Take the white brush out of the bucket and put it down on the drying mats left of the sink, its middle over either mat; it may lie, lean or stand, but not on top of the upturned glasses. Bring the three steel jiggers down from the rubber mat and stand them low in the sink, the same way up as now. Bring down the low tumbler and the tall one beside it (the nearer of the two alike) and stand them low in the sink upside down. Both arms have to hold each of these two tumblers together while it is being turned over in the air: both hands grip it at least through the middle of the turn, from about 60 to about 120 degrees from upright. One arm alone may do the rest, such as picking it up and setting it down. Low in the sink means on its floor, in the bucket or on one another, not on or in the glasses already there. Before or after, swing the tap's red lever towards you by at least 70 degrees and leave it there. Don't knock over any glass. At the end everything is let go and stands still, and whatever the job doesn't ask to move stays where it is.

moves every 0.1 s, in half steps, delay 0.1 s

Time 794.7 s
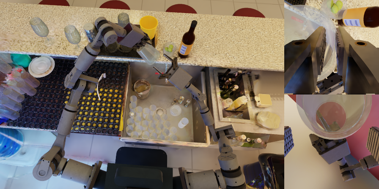C567 R523696383423459548437540433078e618774295 L511686400555577534573437526011e427673338

R489500507e488502503
R471498518500502506500e453508507
R467496520499504510500e444512504
R479498509500500506500e468506502
R494498502
hold
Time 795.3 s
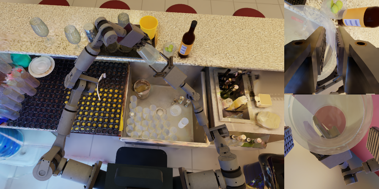C567 R517697386425456549435537434078e611775296 L511686400555577534573436526011e427673338

hold
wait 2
R487498515e489492511
R459492541e472476536
R453490547e467472540
R472494522e483484521
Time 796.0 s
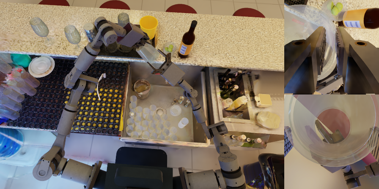C567 R512694392425455549435537434079e609772299 L510685402554577535573437525011e427673338

R492498503
hold
hold
hold
R500502502500502500460
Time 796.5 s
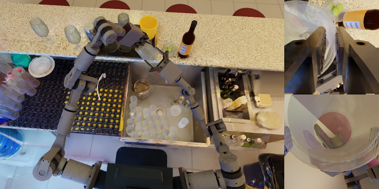C567 R511694393425455549435536434080e607771301 L510685401554577535573437526010e426673338

R500502500500502500460
R500500500500500500460
R500500500500500500460
R500500500500500500460
R502500502500500500460
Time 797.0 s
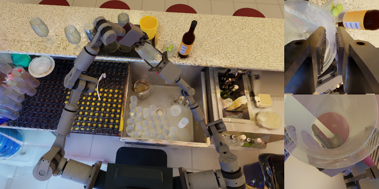C567 R511695393425456549435536433072e607771301 L510685402554576535573437526010e426673338

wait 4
R500500500500500500514
R500500500500500500510
R500500500500500500510
R500500500500500500507
hold
